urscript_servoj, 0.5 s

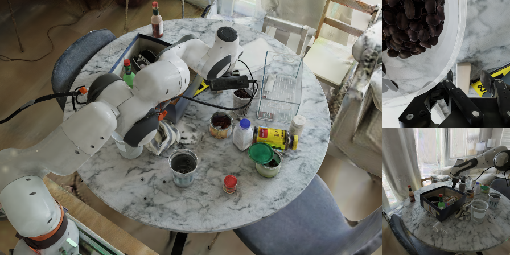R joints -21 64 19 -57 -11 128 -47, 811 -106 37, 16 11 -98, -63 78 -2, 50. Camera -144 -608 1266, 48 32 -82, 56 -83 0
servoj([-0.3581, 1.1257, 0.3402, -0.9896, -0.1986, 2.2353, -0.8201])
rq_move(104)

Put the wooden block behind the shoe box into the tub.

servoj([-0.3451, 1.1813, 0.3336, -0.9373, -0.1995, 2.2425, -0.8320])
